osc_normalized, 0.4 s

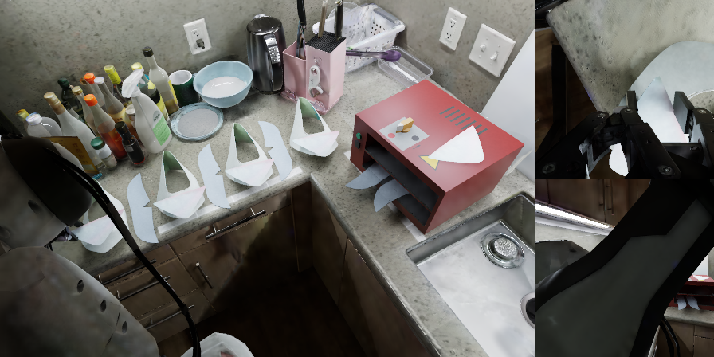R 408 456 86, 1 0 -100, 100 9 1, 39. Camera -11 -174 862, 60 13 -79, 8 -99 -10

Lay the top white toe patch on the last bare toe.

[0.015, 0.018, -0.097, -0.002, 0.002, -0.014, 1.00]
